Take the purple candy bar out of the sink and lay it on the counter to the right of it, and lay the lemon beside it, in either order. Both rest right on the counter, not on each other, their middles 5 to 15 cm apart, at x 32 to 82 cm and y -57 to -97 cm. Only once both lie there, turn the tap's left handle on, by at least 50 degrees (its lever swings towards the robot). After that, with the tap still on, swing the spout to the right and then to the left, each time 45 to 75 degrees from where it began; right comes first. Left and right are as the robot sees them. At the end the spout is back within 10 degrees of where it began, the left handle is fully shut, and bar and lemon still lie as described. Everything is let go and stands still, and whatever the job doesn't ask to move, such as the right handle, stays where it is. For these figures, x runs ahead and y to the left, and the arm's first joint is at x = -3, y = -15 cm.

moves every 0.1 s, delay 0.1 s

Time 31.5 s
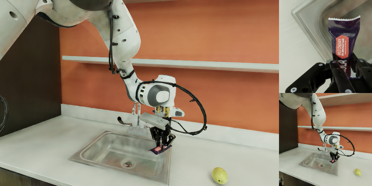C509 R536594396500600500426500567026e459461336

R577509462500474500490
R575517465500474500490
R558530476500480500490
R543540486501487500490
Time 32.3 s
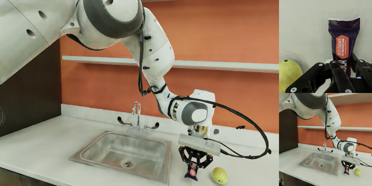C509 R562608380498600498411499546026e477475333

R507502507502497498490
R507498505502497498490
R506498504502497498539
R505499503502497498539
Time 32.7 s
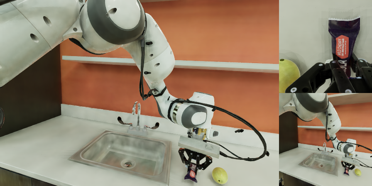C509 R563609381498600499411499545026e477477334

R504500502502497498539
R503500500501498499531
R501501499500499499522
R500501499500500500514
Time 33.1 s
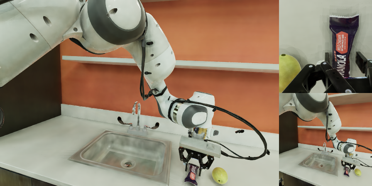C509 R564608382500600500410500543060e478477334

R499501500500500500505
hold
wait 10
R500487499501502499500
R500476500502504498500
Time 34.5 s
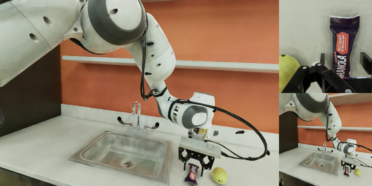C509 R564609382500600501410500543065e478476333

R493454503504508497500
R485436506505512497500
R463430517507516496500
R442432527509518496500
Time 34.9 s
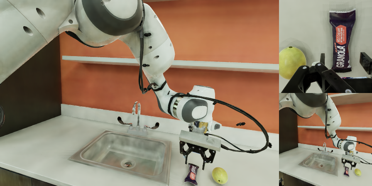C509 R564597385505600505413502550065e473469332

R422449536509519496500
R410465539509519496500
R407477539509519496500
R409482537509519496500
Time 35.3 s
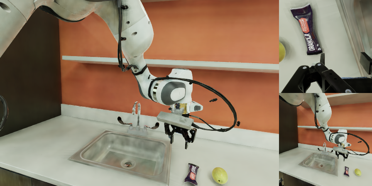C509 R543584399512599512422502563065e459457330

R412482535509519496500
R416481533509519496500
R419480535508519496500
R422480536508518495500
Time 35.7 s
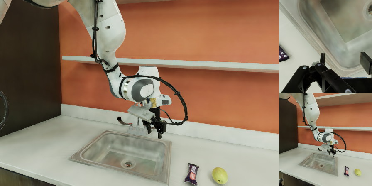C509 R517581413519596518434499575065e445450332

R425481542508519495500
R428483546509519495500
R433485552509519495500
R438487556509519495500
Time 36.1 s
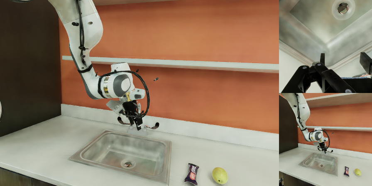C509 R493577428528593523447495585065e431448334

R446490562510521494500
R453493569510522493500
R461496577509522491500
R465498582508522490500
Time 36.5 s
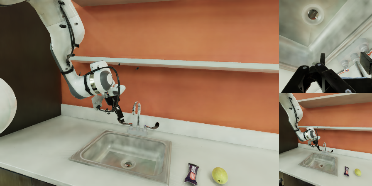C509 R473574445535590527463486592065e417452340

R470499588508522489500
R473500591508522489500
R484508586508520490500
R493516579507518492500
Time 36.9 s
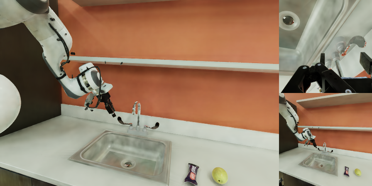C509 R461574468546585526480481596065e406464352

R505522560505513494500
R512524543503509496500
R512517527502506498500
R509508517501505499500
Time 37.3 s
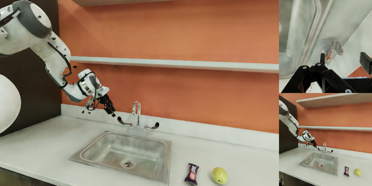C509 R462581481553581526487478597065e402477361

R503501511500504500500
R498497508500503501500
R496497506500503501500
R496498504500503502500
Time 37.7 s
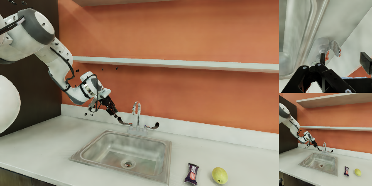C509 R464582483554580526488477597065e402481363

R497499503
R498500502
hold
hold
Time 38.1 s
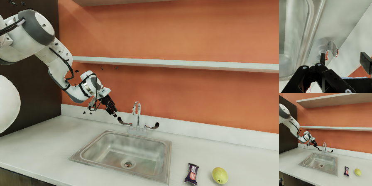C509 R463581484553581524491477597065e402481363

hold
hold
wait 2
R505506499
R509513498499499499500
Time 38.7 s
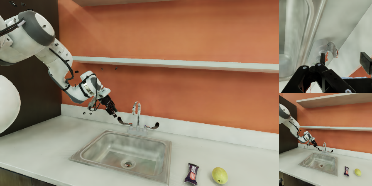C509 R463582484553581524491477597065e402482364

R514521498
R516527498500498499500
R515526501
R513524503501497500500
